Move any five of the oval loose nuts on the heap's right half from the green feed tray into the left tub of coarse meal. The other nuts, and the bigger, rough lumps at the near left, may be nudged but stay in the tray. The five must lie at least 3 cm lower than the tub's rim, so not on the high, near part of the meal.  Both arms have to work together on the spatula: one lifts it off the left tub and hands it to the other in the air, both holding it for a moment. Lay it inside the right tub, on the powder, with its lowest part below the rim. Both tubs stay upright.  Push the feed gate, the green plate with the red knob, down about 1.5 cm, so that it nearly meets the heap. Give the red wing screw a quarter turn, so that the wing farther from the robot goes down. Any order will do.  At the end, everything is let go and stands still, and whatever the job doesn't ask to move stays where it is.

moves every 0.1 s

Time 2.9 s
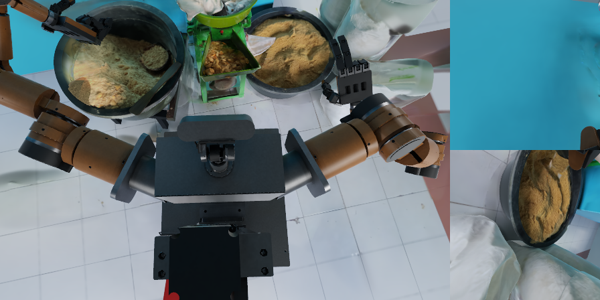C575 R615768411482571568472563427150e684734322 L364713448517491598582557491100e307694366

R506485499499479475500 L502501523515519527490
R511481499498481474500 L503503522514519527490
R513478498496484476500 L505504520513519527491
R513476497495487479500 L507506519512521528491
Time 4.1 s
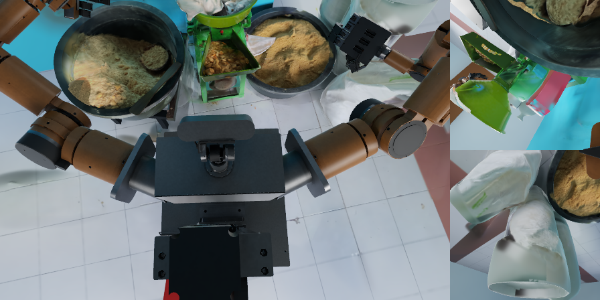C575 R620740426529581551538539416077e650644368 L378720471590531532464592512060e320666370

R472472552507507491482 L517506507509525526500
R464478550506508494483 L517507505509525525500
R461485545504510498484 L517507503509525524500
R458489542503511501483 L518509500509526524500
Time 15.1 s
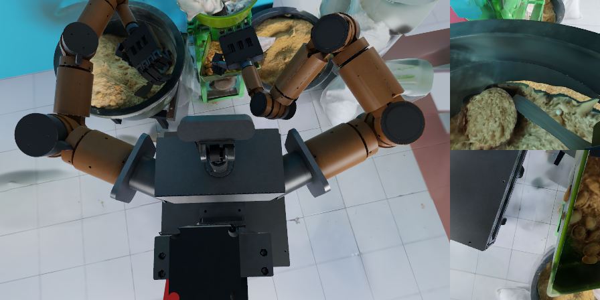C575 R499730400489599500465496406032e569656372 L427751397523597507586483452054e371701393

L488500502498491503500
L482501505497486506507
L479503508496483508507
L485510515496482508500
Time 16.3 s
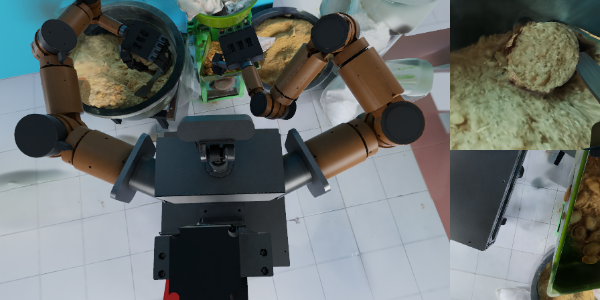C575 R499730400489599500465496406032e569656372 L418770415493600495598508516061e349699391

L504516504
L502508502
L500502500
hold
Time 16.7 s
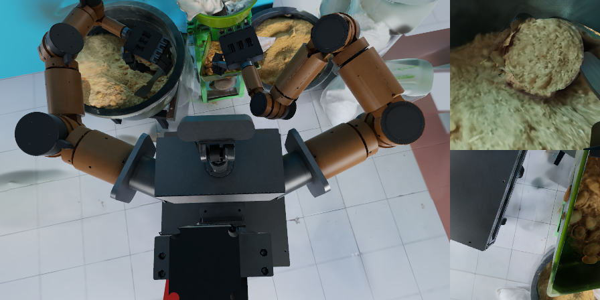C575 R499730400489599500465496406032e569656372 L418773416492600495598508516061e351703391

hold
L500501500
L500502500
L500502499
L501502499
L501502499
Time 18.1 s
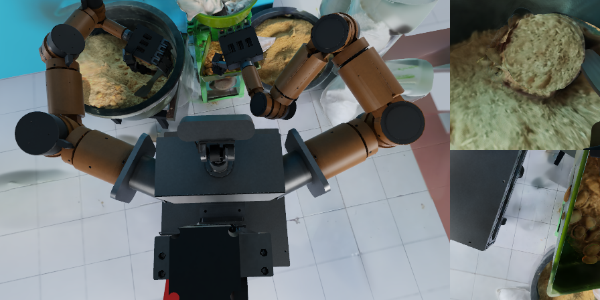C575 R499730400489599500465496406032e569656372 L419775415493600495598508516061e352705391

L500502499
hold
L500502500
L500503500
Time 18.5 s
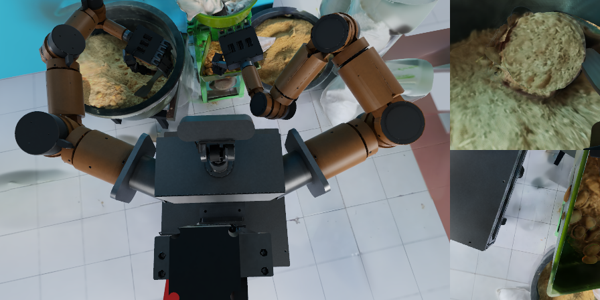C575 R499730400489599500465496406032e569656372 L419776415493600495598508516061e352705391

L500503499
L500502499
L500502500
L499503500
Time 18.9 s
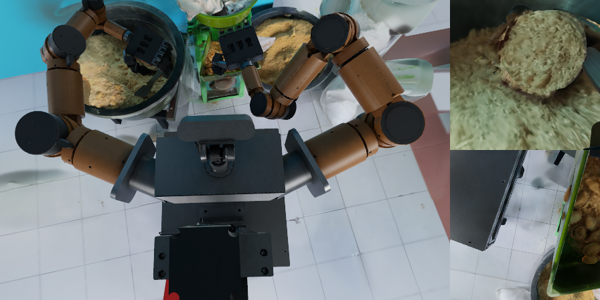C575 R499730400489599500465496406032e569656372 L419777415493600495598508516061e352706391

L499502499
L500502499
L500502500
L500502500
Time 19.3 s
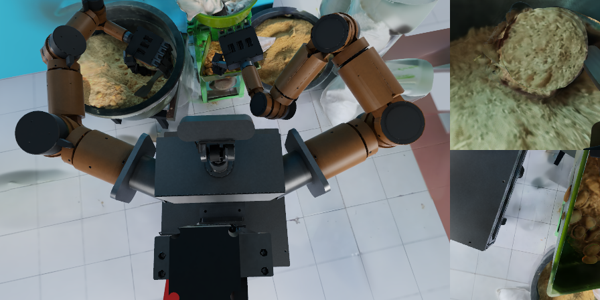C575 R499730400489599500465496406032e569656372 L418778415493600495598508516061e352706391

L500503499
L500503499
L500500500
L500500500
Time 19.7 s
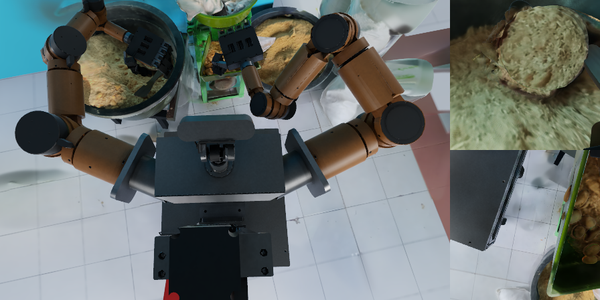C575 R499730400489599500465496406032e569656372 L419779414493600495598508516060e352707391

hold
hold
L500500500500500500489
L501500500500500500489
L501501500500500500491
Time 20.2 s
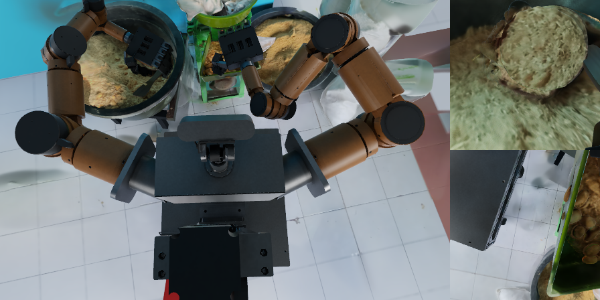C575 R499730400489599500465496406032e569656372 L419779414493600495598508516049e352707391

L500501499500500500492
L500500499500500500491
L500500500500500500491
L500501500500500500491
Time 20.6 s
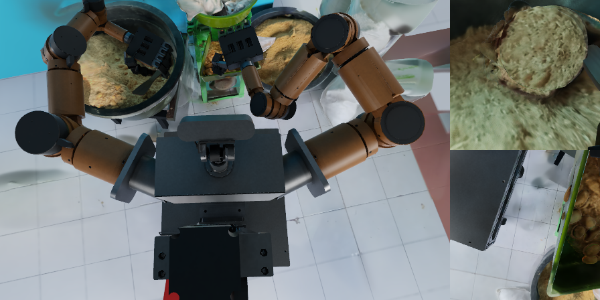C575 R499730400489599500465496406032e569656372 L419779414493600495598508516029e352707391

L500501500500500500493
hold
hold
hold
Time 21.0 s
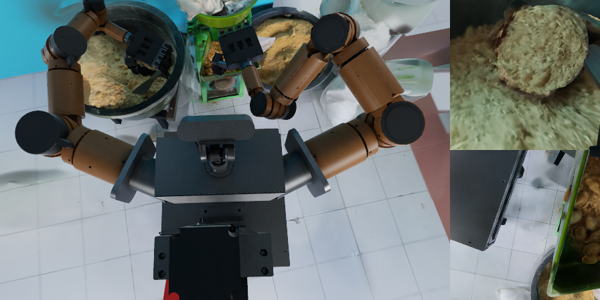C575 R499730400489599500465496406032e569656372 L419779414493600495598508516025e351706391

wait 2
L499496496
L498492493
L497489493
L497488492
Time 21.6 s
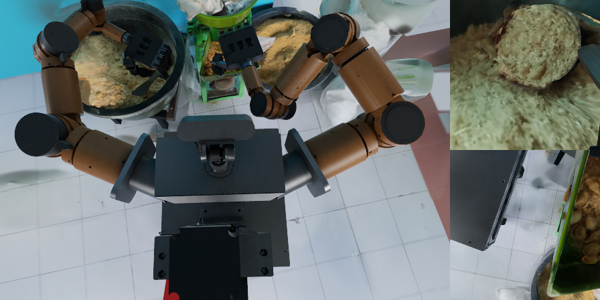C575 R499730400489599500465496406032e569656372 L418776411493600495598508516025e348700391

L498485494
L499483496
L499485498
L500486499
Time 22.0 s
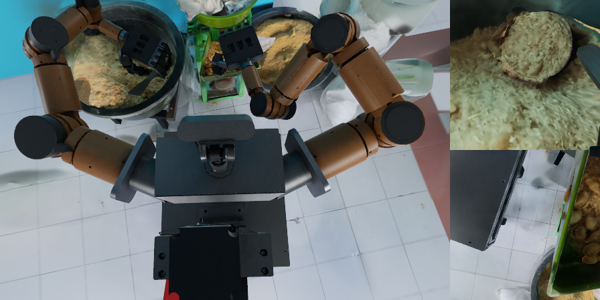C575 R499730400489599500465496406032e569656372 L418769409493600495598508516025e344694390

L500492500
hold
hold
hold
R500502506504499502500 L501495505502499499500
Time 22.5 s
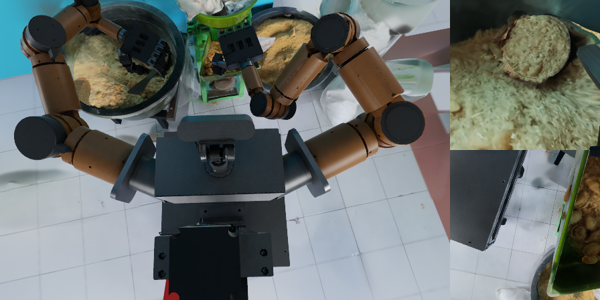C575 R498730401488599502465497406032e569657372 L418767410493600496598508516025e343692389

R500504512508497505500 L502490511504497498500
R500507515511494509500 L503477522508494497500
R500508517513491512500 L503467532512492496500
R503509515509488512500 L501462540515488495500
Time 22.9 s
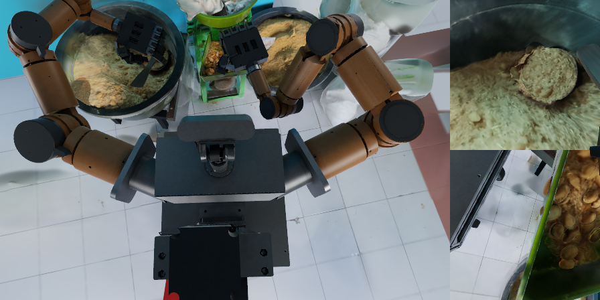C575 R497732407469594514477507403032e570663376 L419757422497599510596500528025e338684386

R506510514505487512500 L499460545517485495500
R510511513500485511500e532513526 L496465545517483497500
R512512512496483509500e541506526 L494472542516482498500
R512512511495483502500 L494476540514481499500e476486482
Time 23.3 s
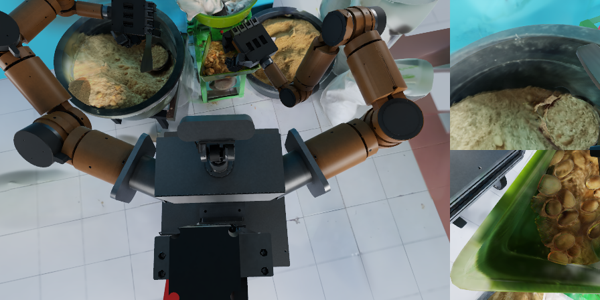C575 R500736411452588501502502400032e583667386 L416743442494594534585487552025e327674379

R510513508495482497500 L495479538513480501500e481487484
R510508507496487496500 L497483537511480502500
R511508507498492493500 L499488536508479502500
R505504504499496496500 L500497535503477501500
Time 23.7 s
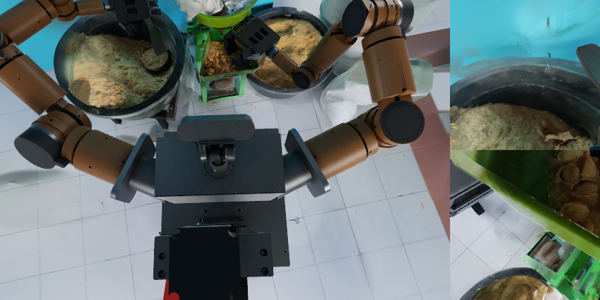C575 R503741413460591488520495402032e594660387 L414737459477588542563480575025e325668375

R502499502 L501503533500477500500
L506498526500477500500
L510490520500477500500
L510486509500477500500
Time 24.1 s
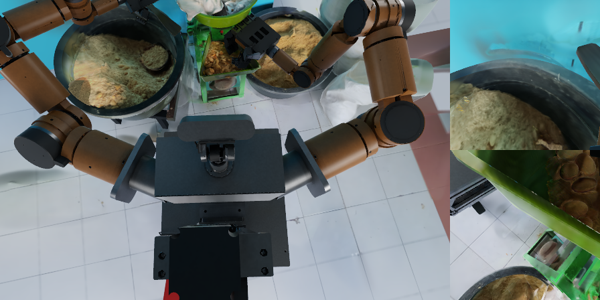C575 R504741413460591487520495402032e594659387 L415736470465588533535480592025e332663377

L508486500500476500500
L507488489500477500500
L506491480500477501500
L508493472500478501500e547477501
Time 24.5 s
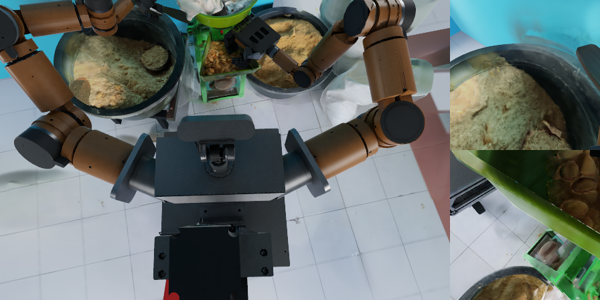C575 R504741413460591487520495402032e594659387 L418730465455588514492481598025e349654379

L511495465500478500500
L513496453501478501500
L514499441500479501500
L519501436500484501500
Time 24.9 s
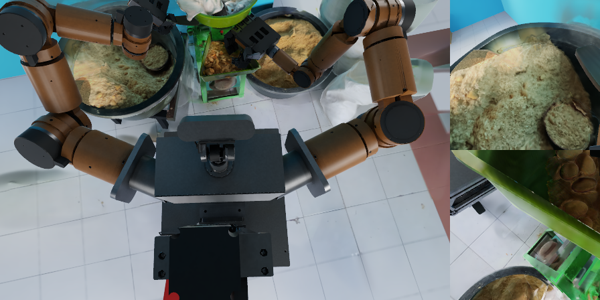C575 R504741413460591487520495402032e594659387 L423729442453588497459481589025e376646376

L523502433500488501500e572480465
L530503442500497501500e561481460
L534500453501504502500
L533503459499508501500
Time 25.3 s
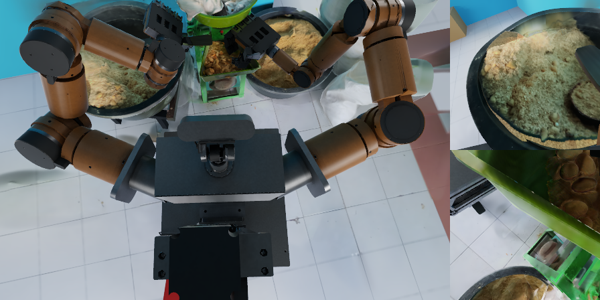C575 R504741413460591487520495402032e594659387 L437731418453588495457481588025e398640364

L531504465499513501500e518490476
L521503477499510500500e512488477
L513500488499507500500
L506500494500504500500
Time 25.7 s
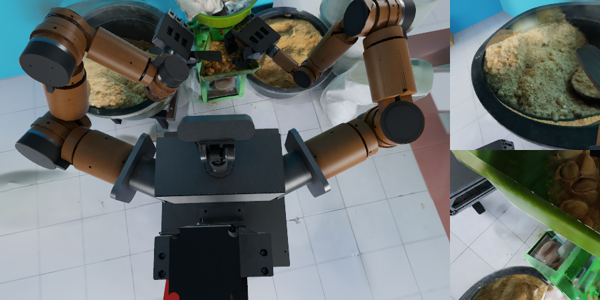C575 R504741413460591487520495402032e594659387 L446732410452588500469483593025e403637357

Le503498495
hold
hold
hold
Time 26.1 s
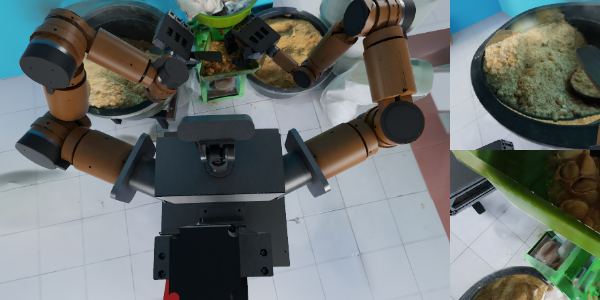C575 R504741413460591487520495402032e594659387 L446732409452588501469482594025e403636356

hold
R500501501
R500501502501499500500
R501501502
R501501503
R500501503
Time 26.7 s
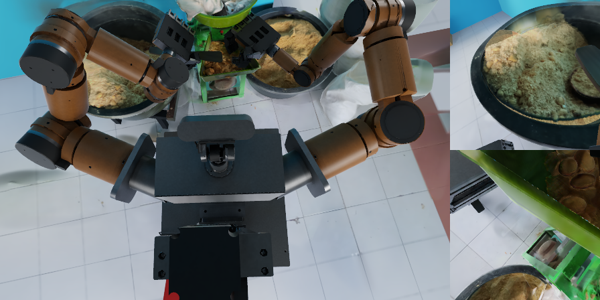C575 R504741414460591488521496402032e595660387 L446732409452588501469483594025e403636356

R501501502501499501500
R501501502
R501502503
R500501502501500500500
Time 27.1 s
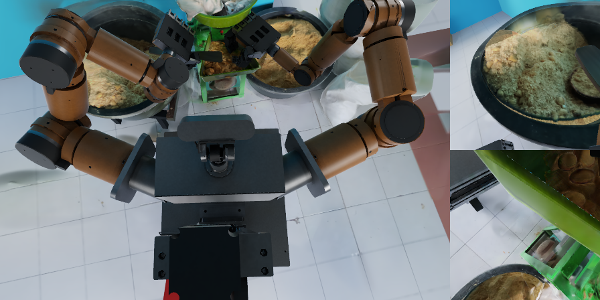C575 R504741415459591488522497402032e595661388 L446732409452588501469483594025e403636356

R501501502
R501502502500499500500
R500501502
R501501503501499500500
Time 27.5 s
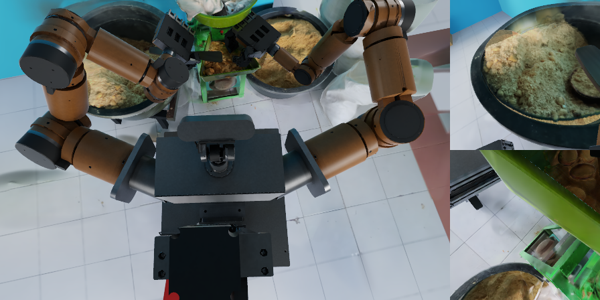C575 R504741416459591489523498403032e595661388 L446732409452588501469482594025e403636356

R501501503
R501501502
R500502501501499499500
R500502502
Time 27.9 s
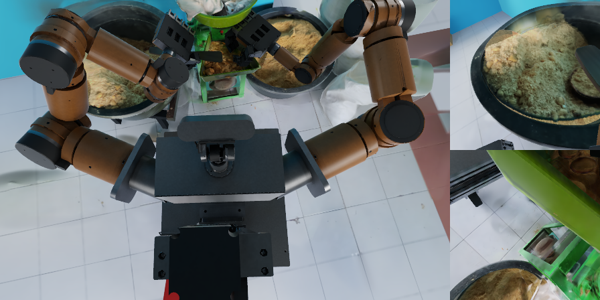C575 R504742417460591490524499403032e595661388 L446732409452588501469482594025e403636356

R500502502
R499502502501500499500
R499502502502499499500
hold
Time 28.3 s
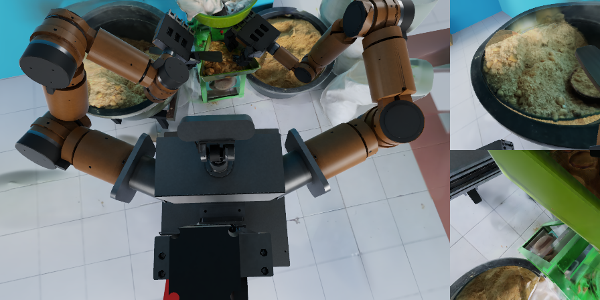C575 R504743418461592491525501403032e595662388 L446732409452588501469483594025e403636356

R500502501501500500491
R500502501501500499491
R500503501
R500502501501499499500
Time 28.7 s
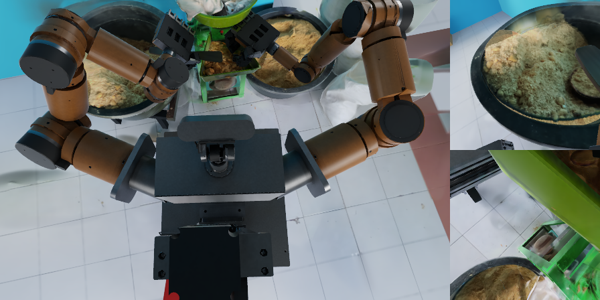C575 R504743418462592492526502403023e594662388 L446732409452588501469483594025e403636356

R500502501502499498500
R500500500500500500500
R500500500500500500500
hold
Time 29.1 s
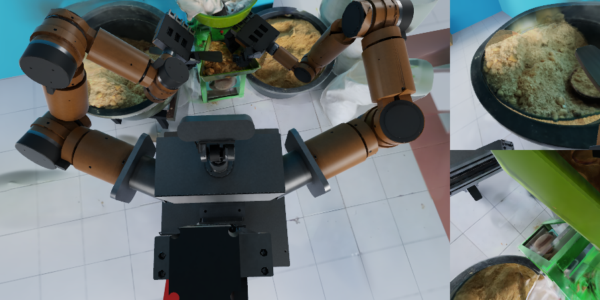C575 R504743418462592492526502403023e594662388 L446732409452588501469483594025e403636356

hold
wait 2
R500501501499492503500
R499501502498485506500
R501503504500492503500
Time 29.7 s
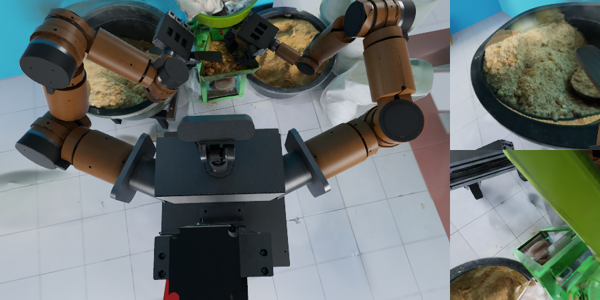C575 R503744418459590486538502408023e596664390 L446732409452588501469483594025e403636356

R501503503
R500502500
R500502500
R500502500
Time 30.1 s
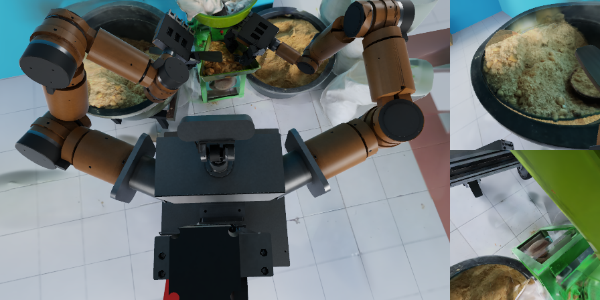C575 R504744419459590486539503408023e597665390 L446732409452588501469483594025e403636356

R500503500
R500503500
R500502500
R500500500
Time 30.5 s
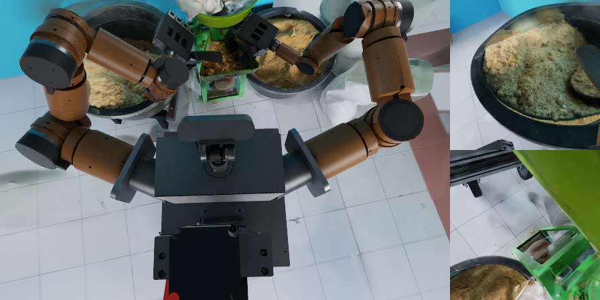C575 R504745418459590486539503408023e596666391 L446732409452588501469483594025e404636356

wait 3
R499501500500500500489 L503500496
R499501500500500500489 L506500492
L504500495
R500500501 Le502495490
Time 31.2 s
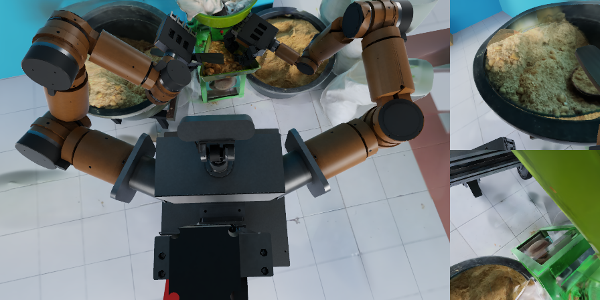C575 R503745418459590486539503408012e596666391 L448732407452588501469483594025e405636355

R499498500500500502500 Le502494489
R499497500500500503500
R500492498500506506500
R500486495501511509500
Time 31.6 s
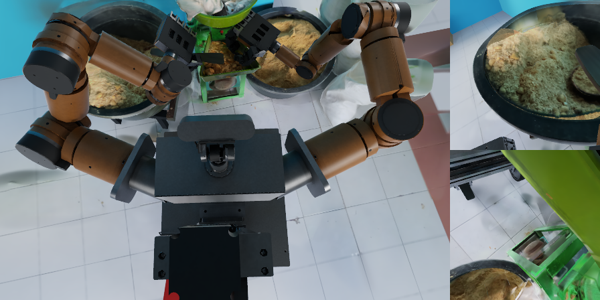C575 R503742418452587490532507406012e595669391 L447732407452588501469482594025e406635352

R495477489500518510500
R491467484500525510500 Le501496493
R480471479498526504500 Le501496493
R470478478496525497500
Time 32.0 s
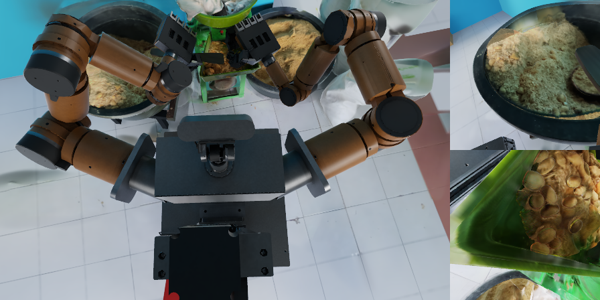C575 R500731413444583509498509400012e585673390 L447732407452588501469482594025e406635351

R470487479496517496500
R500500500500500500500
R500500500500500500500
R504504501
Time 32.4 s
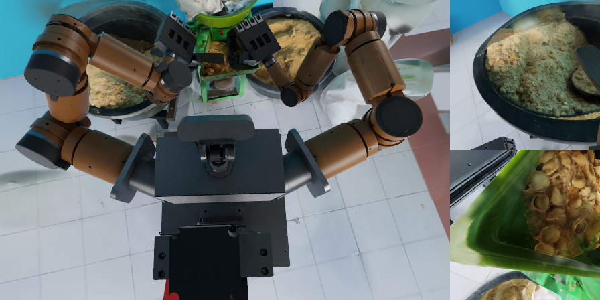C575 R501732413445583509498509400012e585674390 L448732407452588501469482594025e407635351

R502502502
hold
hold
R502503499499498499517 L501499497
R504506498497496498517 L502499495
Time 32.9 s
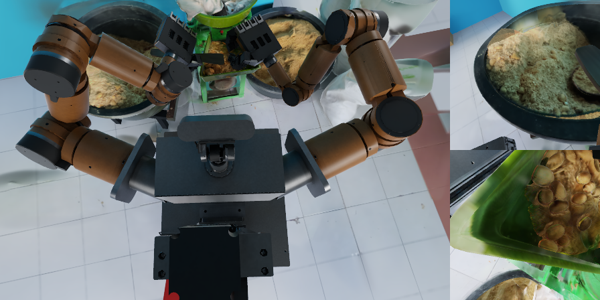C575 R502733413446584506501508400027e587672390 L448732407452588501469483594025e407635350

R507509499495493496507 L502499494
R509512499494490494500 L502499494
R510511500495490492500 L501499497
R509510500495491491500
